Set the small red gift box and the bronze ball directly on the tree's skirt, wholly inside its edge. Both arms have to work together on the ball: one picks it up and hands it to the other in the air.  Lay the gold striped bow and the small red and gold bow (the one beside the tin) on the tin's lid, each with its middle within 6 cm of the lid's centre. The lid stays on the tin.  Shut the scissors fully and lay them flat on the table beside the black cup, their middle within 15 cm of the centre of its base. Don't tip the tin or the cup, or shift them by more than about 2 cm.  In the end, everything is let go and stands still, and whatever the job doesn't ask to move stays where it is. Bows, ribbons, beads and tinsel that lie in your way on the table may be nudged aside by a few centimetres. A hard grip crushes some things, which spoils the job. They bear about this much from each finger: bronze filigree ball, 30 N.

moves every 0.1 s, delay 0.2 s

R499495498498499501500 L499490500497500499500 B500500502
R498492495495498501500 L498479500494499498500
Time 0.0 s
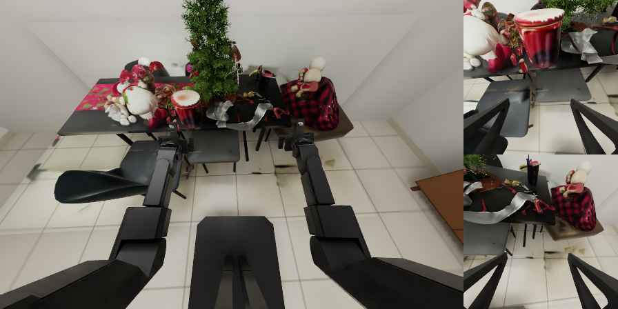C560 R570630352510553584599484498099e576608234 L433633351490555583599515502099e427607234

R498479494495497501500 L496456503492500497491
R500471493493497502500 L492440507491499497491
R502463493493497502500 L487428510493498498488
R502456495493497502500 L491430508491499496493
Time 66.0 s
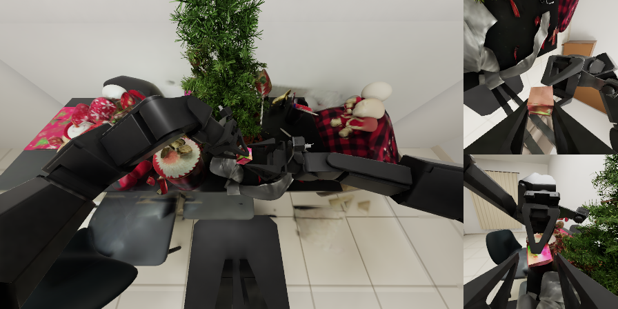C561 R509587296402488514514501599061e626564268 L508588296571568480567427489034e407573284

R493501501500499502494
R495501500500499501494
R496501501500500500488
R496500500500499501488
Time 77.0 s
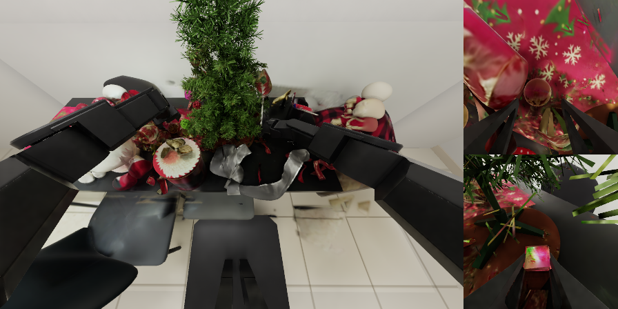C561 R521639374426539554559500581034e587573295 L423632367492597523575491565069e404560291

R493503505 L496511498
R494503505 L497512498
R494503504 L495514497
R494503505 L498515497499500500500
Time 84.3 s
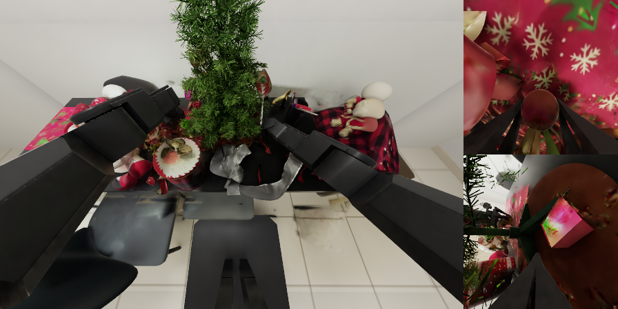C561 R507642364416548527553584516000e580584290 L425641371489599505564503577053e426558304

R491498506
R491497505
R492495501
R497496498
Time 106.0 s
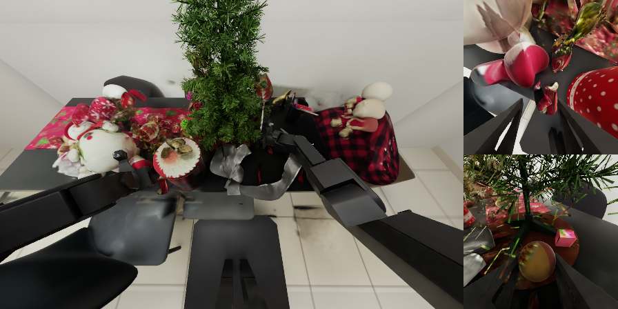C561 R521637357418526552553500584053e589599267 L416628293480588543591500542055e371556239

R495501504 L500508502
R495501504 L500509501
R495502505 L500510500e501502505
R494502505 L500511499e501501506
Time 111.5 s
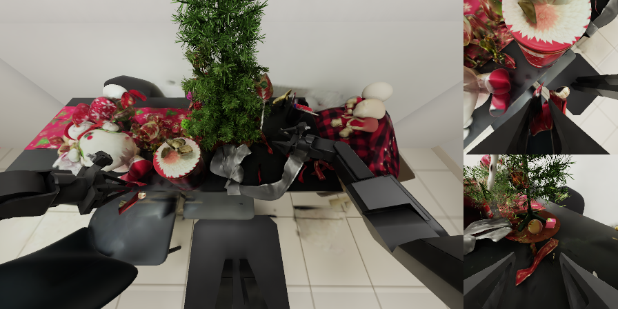C561 R550627343419526552554500584072e610594250 L421603279537588529569495428026e367504227

L491476514504517502500e500501488
L491476514503516502500e499506490
L493477516504517502500
L496480513503517501500
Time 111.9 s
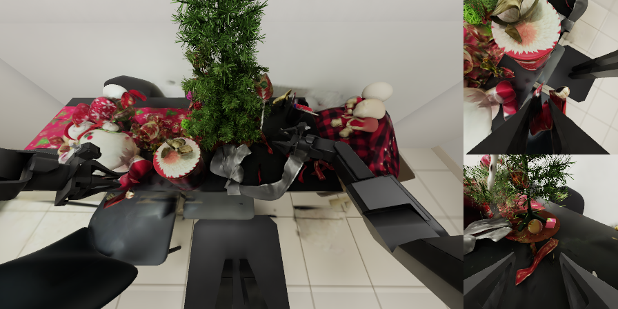C561 R550627343419526552554500584072e610594250 L420594280543588518546496411026e367502223

L497478515504517500500
L502478520504516500500
L509479526503514499500
L521487531504509498500
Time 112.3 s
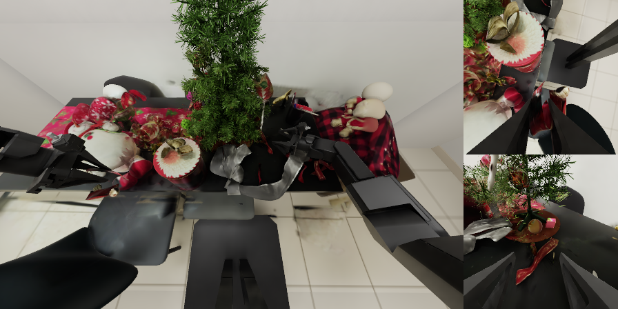C561 R550627343419526552554500584072e610594250 L419586282545589506520496402026e366507223

L526495534504502499500
L530497529502501498500
L519497520503502498500
L521500515
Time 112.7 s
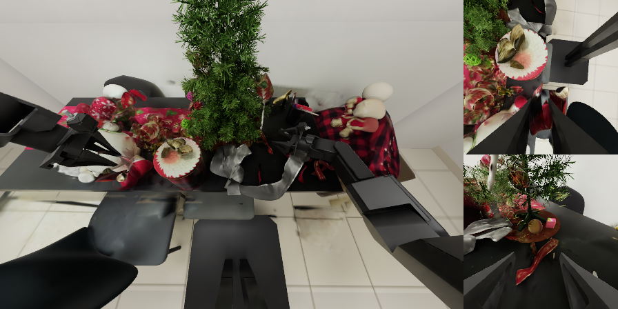C561 R550627343419526552554500584072e610594250 L427582291545589501509497400026e365523231

L523505515
L538505515
L529504507
L525504501
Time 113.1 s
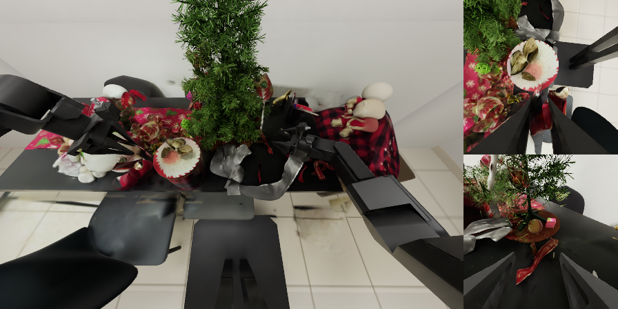C561 R550628343419526552554500584072e610594250 L435582299545589504511499401026e366532239

L522507500
L526507499
L524506498
L517504499e504504512
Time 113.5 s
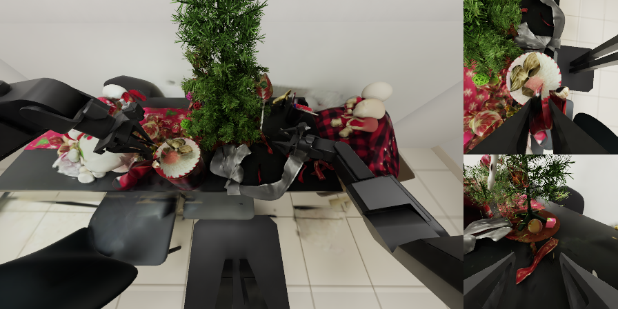C561 R550628343419526552554500584072e610594250 L444585300547588503510498401026e368539245

L511503499e502500509
L509502500
L510503500
L512503499
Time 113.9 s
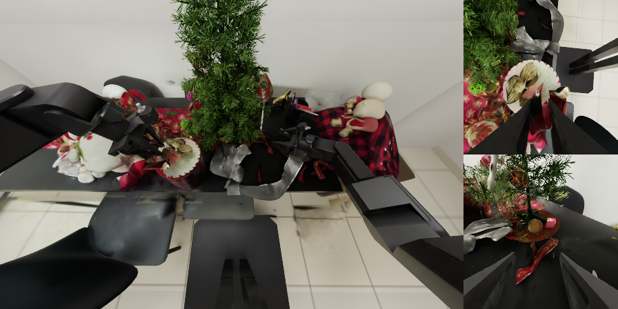C561 R550628343419526552554500584072e610594250 L449587300546589503510498400026e370542249

L510502499
L509503499
L509503500
L508502499
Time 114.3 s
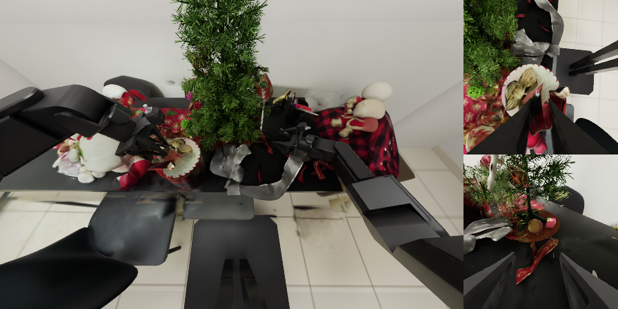C561 R550628343419526552554500584072e610594250 L453587300547588503509499400026e370544251

L505501499
L503501499
L502501500
L502501500e500496503
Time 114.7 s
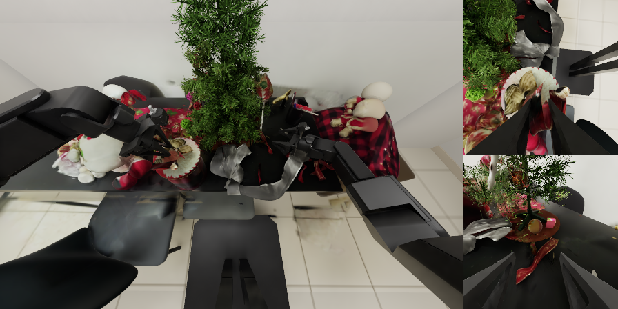C561 R550628343419526552554500584072e610594250 L454588300547588503509498400026e371545252

hold
hold
hold
hold
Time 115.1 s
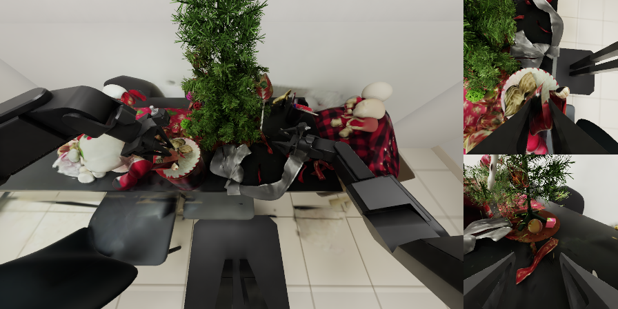C561 R550628343419526552554500584072e610594250 L455588300547588503508499400026e371544253

L499506501
L499511501
L498510500
L498511499
L498513500
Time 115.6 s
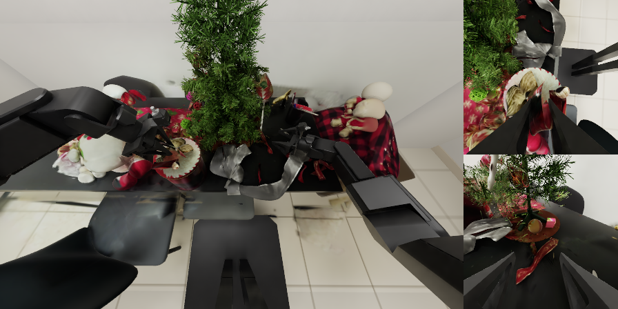C561 R550628343419526552554500584072e610594250 L455589301546588505508501400026e371544253

L498515501
L499511500
L500511500
L499512500
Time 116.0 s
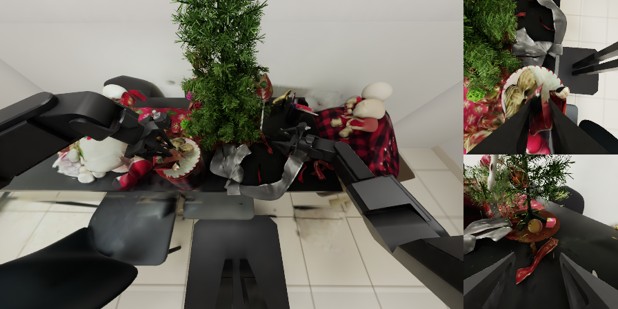C561 R550628343419526552554500584072e610594250 L454591301546589505508502400026e371545253

L499514500
L500511499
L500508499498499500518
L500506499498500500518
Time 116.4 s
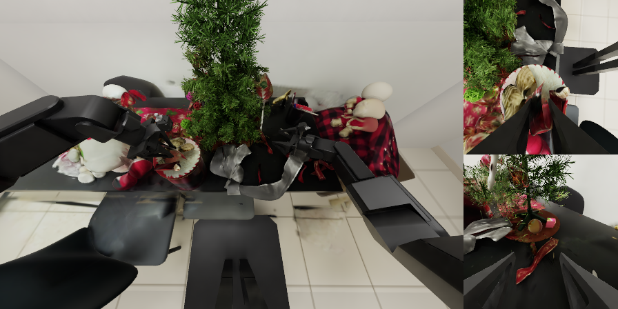C561 R550628343419526552554500584072e610594250 L454593302546589505508501400026e372546253

L500506498498500500512
L501506499
L501505499
L500504499
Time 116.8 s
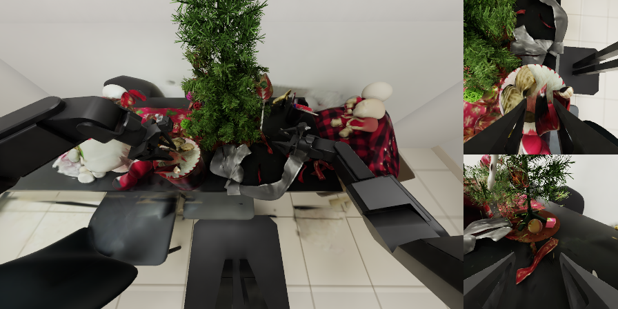C561 R550628343419526552554500584072e610594250 L454594302546589505508501400042e372546253

L500503500
L500502500
hold
hold
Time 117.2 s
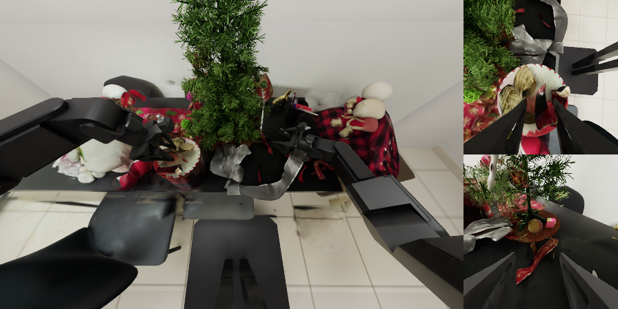C561 R550628343419526552554500584072e610594250 L454595302546589504509500400043e372546253

hold
L497492500
L495482500
L491473502
L489465504503500501500
L486464506504500501500
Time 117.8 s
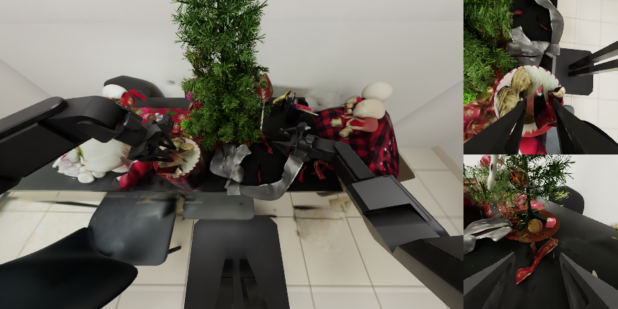C561 R550628343419526552554500584072e610594250 L455594300548588501508496400043e372546253

L486464507504500501500
L480461512504499501500
L475458518504499501500
L477466520504497501500e496474496
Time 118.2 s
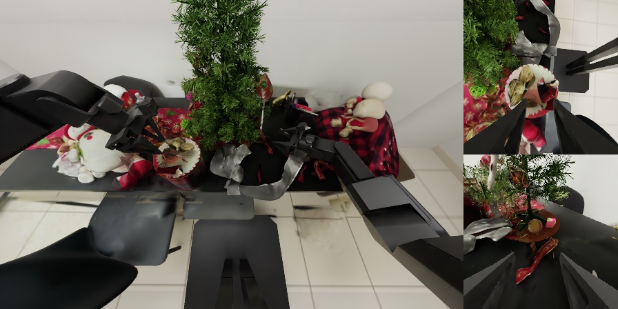C561 R550628343419526552554500584072e610594250 L450581301547588499507495400043e370539252

L481475518504497501500e497476497
L486488507502499502500
L493494504
L496497501
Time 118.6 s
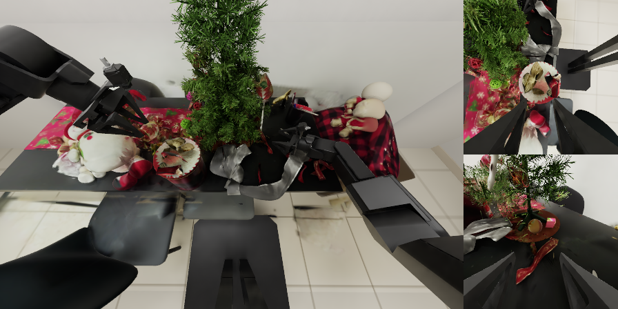C561 R550628343419526552554500584072e610594250 L444569306547588501507498400043e369531252

L496497502
L496497502
L496497501
L496497501
L498498501
hold
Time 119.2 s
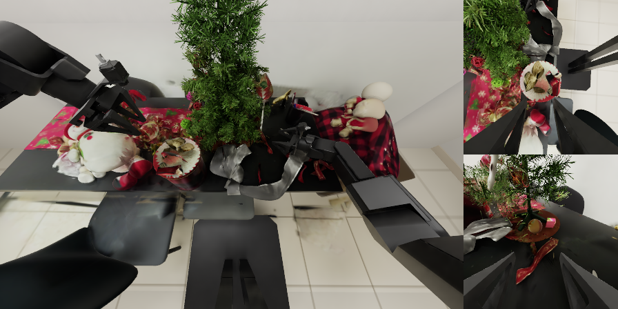C561 R550628343419526552554500584072e610594250 L443569306547588502508498400043e369531251

hold
hold
hold
hold
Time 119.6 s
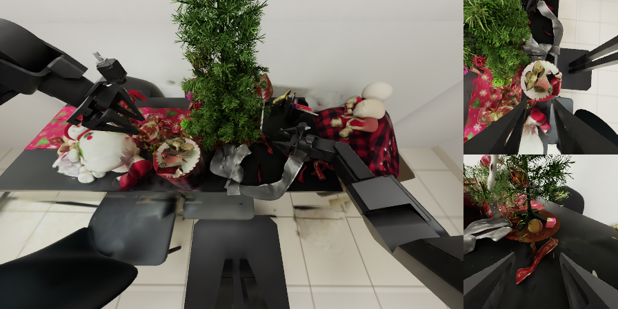C561 R550628343419526552554500584072e610594250 L443568306547588503508499400043e369530251

hold
hold
hold
hold
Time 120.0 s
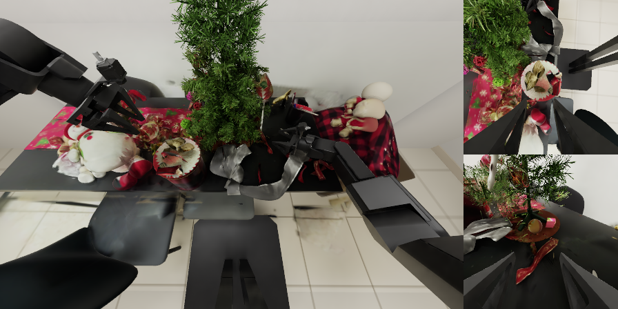C561 R550628343419526552554500584072e610594250 L443568306547588503508499400043e369530251

hold
hold
hold
hold
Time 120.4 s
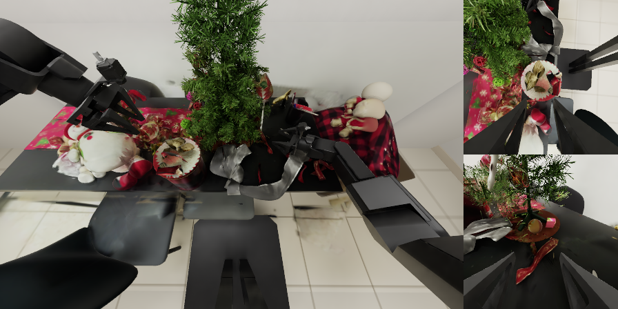C561 R550628343419526552554500584072e610594250 L443568306547588503508499400043e369530251

hold
hold
hold
hold
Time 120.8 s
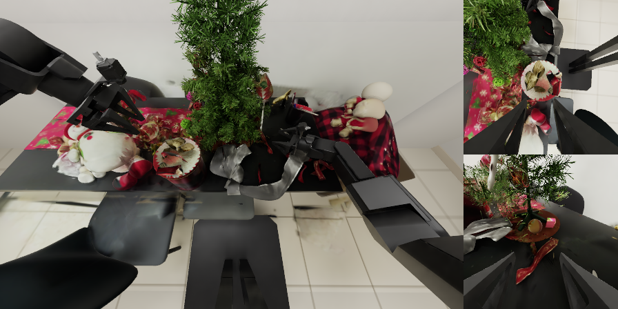C561 R550628343419526552554500584072e610594250 L443568306547588503508499400043e369530251

done
